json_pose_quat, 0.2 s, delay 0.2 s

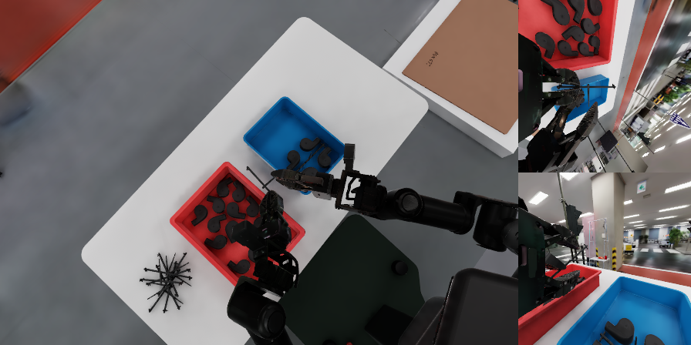R 512 -56 193, 86 43 -27, -24 -11 -96, 55. L 488 -14 174, 57 -62 -54, -33 -78 54, 5. Camera 401 112 1098, 16 -16 -97, -75 -66 -2
{"right": {"position": [0.512, -0.056, 0.193], "rotation": [0.516, -0.676, 0.422, -0.315], "gripper": 0.055}, "left": {"position": [0.488, -0.014, 0.174], "rotation": [0.330, 0.876, -0.060, 0.346], "gripper": 0.005}}

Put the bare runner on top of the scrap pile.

{"right": {"position": [0.488, -0.094, 0.195], "rotation": [0.506, -0.739, 0.288, -0.339], "gripper": 0.056}, "left": {"position": [0.493, 0.031, 0.171], "rotation": [0.323, 0.882, -0.050, 0.340], "gripper": 0.000}}
